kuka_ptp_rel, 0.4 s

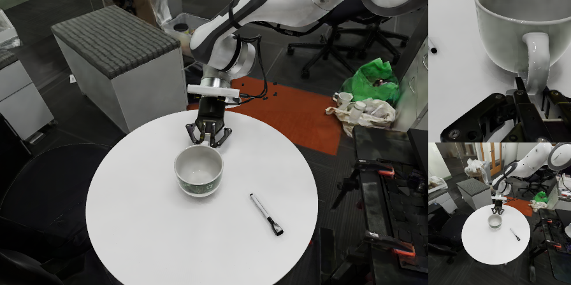R joints -30 61 9 -80 43 101 36, 613 -59 34, -6 85 -52, 100 8 2, 18. Camera 468 417 610, 17 -67 -72, -97 -23 -2

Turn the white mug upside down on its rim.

PTP_REL {A1 6.12, A2 -16.47, A3 -2.80, A4 -12.44, A5 -5.31, A6 9.41, A7 7.39}
GRIP(0.0)
